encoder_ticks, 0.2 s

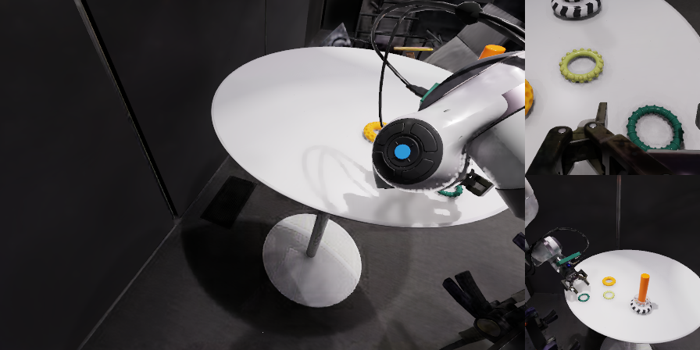R joints 21 27 7 -131 -63 112 -20, 446 26 57, 14 -84 -53, -99 -16 -1, 80. Camera 285 530 415, 62 -30 -73, -43 -90 1
2286,2360,2123,555,1326,3319,1820,80

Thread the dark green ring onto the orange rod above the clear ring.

2295,2379,2131,571,1359,3301,1824,80
